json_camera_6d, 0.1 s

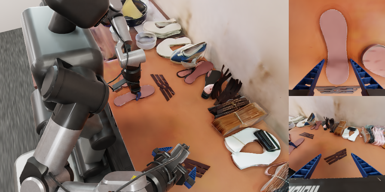R 133 226 732, 56 -11 82, 72 56 -41, 101. L -58 -13 1180, -1 60 80, -41 -73 54, 82. Camera 958, 0 -59 -80
{"right": {"position": [0.133, 0.226, 0.732], "rotation": [0.413, -0.820, -0.396, 0.719, 0.561, -0.411], "gripper": 0.101}, "left": {"position": [-0.058, -0.013, 1.180], "rotation": [-0.912, 0.322, -0.253, -0.409, -0.733, 0.543], "gripper": 0.082}}

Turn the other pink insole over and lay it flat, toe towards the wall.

{"right": {"position": [0.133, 0.226, 0.732], "rotation": [0.413, -0.820, -0.396, 0.719, 0.561, -0.411], "gripper": 0.101}, "left": {"position": [-0.057, -0.013, 1.180], "rotation": [-0.913, 0.321, -0.252, -0.409, -0.734, 0.543], "gripper": 0.085}}
